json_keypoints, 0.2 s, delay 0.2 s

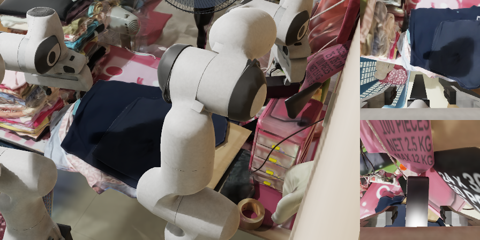R 510 -417 360, -4 -1 -100, -93 -37 4, 69. L 326 225 313, -1 -1 -100, 2 -100 1, 78. Camera -580 -341 1228, 68 15 -72, 22 -98 0
{"right": {"points": [515.7, -416.5, 479.4, 551.7, -400.9, 357.6, 469.0, -434.0, 361.5]}, "left": {"points": [327.6, 226.3, 432.9, 327.4, 176.1, 313.3, 325.6, 274.1, 312.4]}}

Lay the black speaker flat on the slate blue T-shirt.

{"right": {"points": [516.1, -414.1, 480.1, 552.4, -398.7, 358.2, 469.1, -432.1, 362.3]}}
